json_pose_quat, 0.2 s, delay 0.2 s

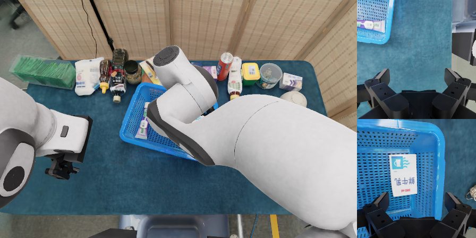R 521 -66 150, -6 -30 -95, -19 -93 31, 85. L 329 250 314, 0 1 -100, -100 0 0, 85. Camera 231 -21 843, 37 3 -93, 7 -100 0
{"right": {"position": [0.521, -0.066, 0.150], "rotation": [0.155, 0.983, -0.097, -0.015], "gripper": 0.085}, "left": {"position": [0.329, 0.250, 0.314], "rotation": [0.001, -0.708, 0.707, 0.002], "gripper": 0.085}}

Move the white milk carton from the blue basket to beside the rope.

{"right": {"position": [0.537, -0.061, 0.098], "rotation": [0.154, 0.984, -0.087, -0.016]}}
